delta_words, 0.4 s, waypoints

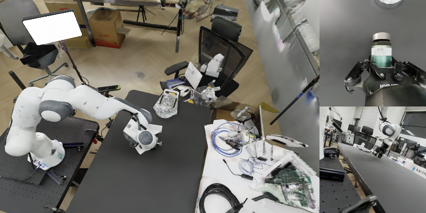R -57 1144 519, 5 94 35, 99 1 -16, 64. Camera 1188, -1 81 58, 100 1 0

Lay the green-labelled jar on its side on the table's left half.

R right 7 down 26 near 8 cw 2 close 25
